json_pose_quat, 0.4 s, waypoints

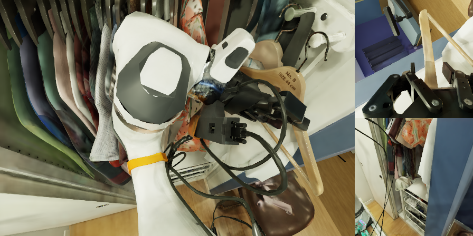R 400 -237 743, -44 -82 -37, 49 13 -86, 53. Camera 298 13 1036, 47 -10 -88, -20 -98 1
{"arm": {"position": [0.400, -0.237, 0.743], "rotation": [0.033, -0.350, -0.752, 0.558], "gripper": 0.053}}

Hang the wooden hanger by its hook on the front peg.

{"arm": {"position": [0.361, -0.190, 0.735], "rotation": [0.046, -0.357, -0.752, 0.552], "gripper": 0.088}}
